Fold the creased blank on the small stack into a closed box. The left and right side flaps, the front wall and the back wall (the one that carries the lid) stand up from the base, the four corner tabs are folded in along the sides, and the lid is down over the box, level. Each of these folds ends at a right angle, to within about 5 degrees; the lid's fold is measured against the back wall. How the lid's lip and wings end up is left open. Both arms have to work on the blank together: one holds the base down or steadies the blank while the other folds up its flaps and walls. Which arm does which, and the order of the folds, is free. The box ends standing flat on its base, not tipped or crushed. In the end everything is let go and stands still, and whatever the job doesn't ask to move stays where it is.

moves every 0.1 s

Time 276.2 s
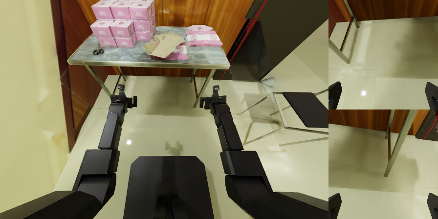C560 R568628346509555583599485500099e575604229 L434627347492554584599513502099e428604229

R496495494499497500460 L505495494499503500460 B500500498
R495490488498495499460 L507489488499507501460
R489478479497491499466 L515478477498512501460
R486474469495487499487 L516472469497515502460
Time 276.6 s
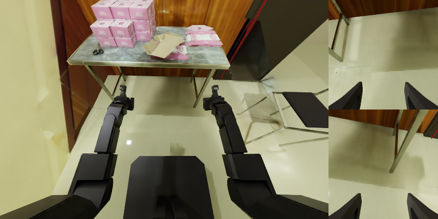C560 R564625341500560580599487510052e577604226 L440625341503559581599511489041e425603226

R485467466496485498500 L519465467499517502472
R484465466497485498500 L521464468499518502487
R482464467497485498500 L521465468499518502500
R481466465496485498500 L521465467499518502500
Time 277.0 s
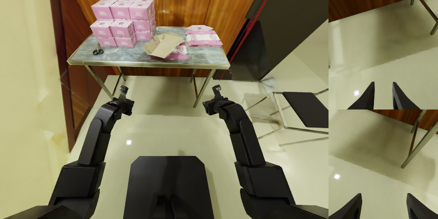C560 R556614328484566573594488532051e586601220 L450613327523563574593510463021e417600219

R481466466496485498500 L521466466499517502500
R481467465496485498500 L522467466499518501500
R481468465496485498500 L523468466498518501500
R481468465496484499500 L521469467498517503500
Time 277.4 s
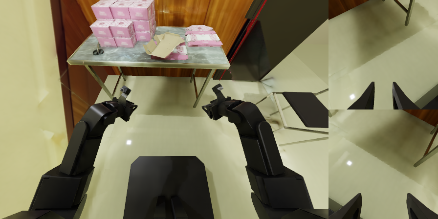C560 R548602314469572562585492552051e593598218 L460603314540568562581506441021e409596217

R481468465496484499500 L524468466498518502500
R482469465496485497500 L524467467499519501500
R479467466497484498500e532480515 L523467469500518501500
R478465469498484499500e536476523 L522465471500518502500
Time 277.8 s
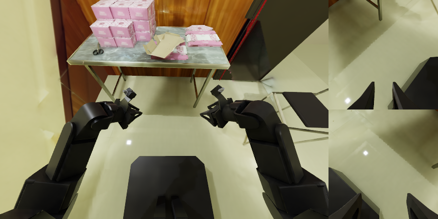C560 R540594301458577549574499567051e599594220 L468594301552571547565501424021e403593219

R484466469498484496500 L524465470500518501500e472478530
R481467469498484498500 L522466471501518501500e470474535
R482473476499488500500e527475530 L515475474500516503500
R492481482500491497500e530470527 L513479482501510502500
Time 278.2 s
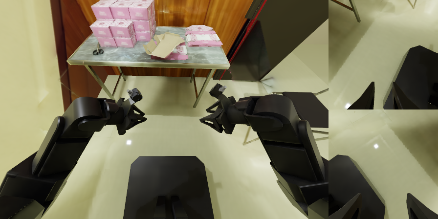C560 R533582290452580534560502580051e610586232 L477583288561574529545498410021e394586230

R497491489500494498500 L508487491501505500500e490488515
R498495495501497499500 L505491497503502499500e490489510
R500498497 L497498499
R500497498 L499497500
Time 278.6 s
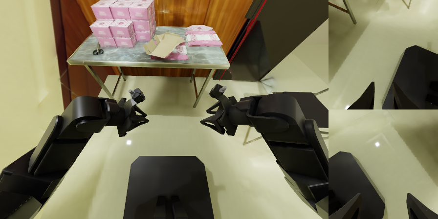C560 R533581288451581533557501582051e614582235 L479581286562573527542498409021e393584233

R500497498 L499497500
R500497498 L499497500
R500498499 L499498501
L499498501
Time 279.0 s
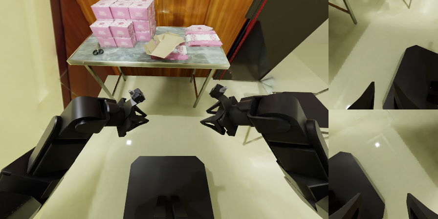C560 R532580288451581533557501582051e614582235 L479581286562573528542499409021e392583233

hold
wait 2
B504502498
B509504498
B514506497
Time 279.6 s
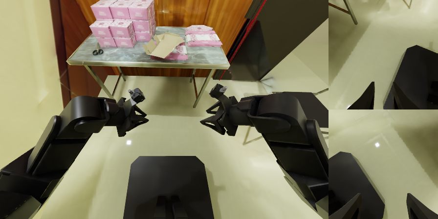C560 R532580288451581533557501582051e614582235 L479580287562573528541500409021e392583234

B517507496
B519508496
B519508497
B519508497
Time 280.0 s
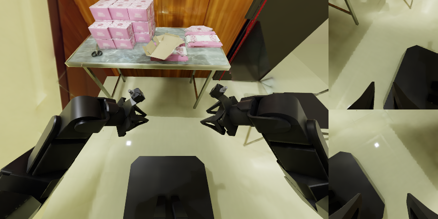C560 R536584291451581533557501582051e618585239 L483584290562573528542500409021e396587237

B519508497
B519508496
B519508496
B519509496
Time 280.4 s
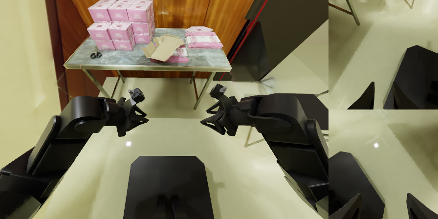C560 R536582289451581533557501582051e618584236 L483583288562573528542500409021e396585235

B519509496
B518509497
B518508497
B518508496
